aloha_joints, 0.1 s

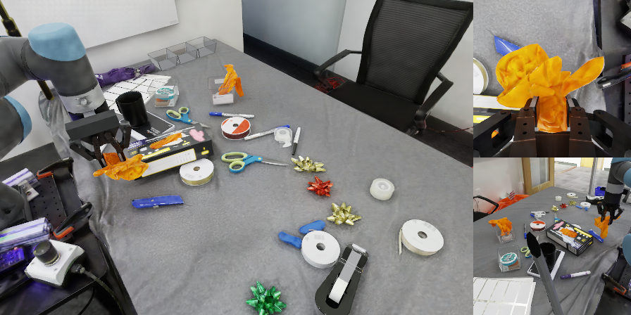R joints -227 -108 141 -124 -90 50, 302 -124 156, 0 0 -100, -99 12 0, 28. Camera 269 -722 614, 40 62 -68, 81 -58 -5
[-3.959, -1.877, 2.467, -2.160, -1.567, 0.874, 0.33]

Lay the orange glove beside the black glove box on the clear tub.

[-3.958, -1.945, 2.401, -2.026, -1.568, 0.874, 0.24]
